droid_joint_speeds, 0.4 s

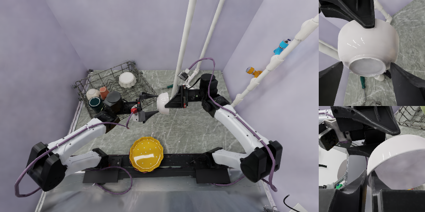R joints 21 70 57 -5 -67 33, 208 -47 319, 1 99 -11, 65 -9 -75, 6. L joints -35 65 40 23 50 45, 229 8 290, 9 -100 -1, -71 -5 -70, 75. Camera -123 6 855, 52 -2 -86, -1 -100 2

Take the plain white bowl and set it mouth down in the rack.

[0.00, 0.00, 0.00, 0.00, 0.00, 0.00, 1.00, -0.01, 0.00, 0.01, 0.00, 0.00, -0.01, 0.61]
